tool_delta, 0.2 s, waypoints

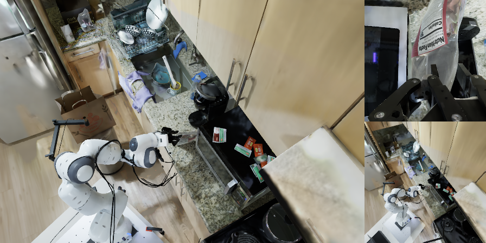R 7 1456 796, 67 56 48, -58 0 81, 31. Camera 1654, 2 85 52, 100 -2 0

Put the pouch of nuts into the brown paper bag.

R492500506499526509499
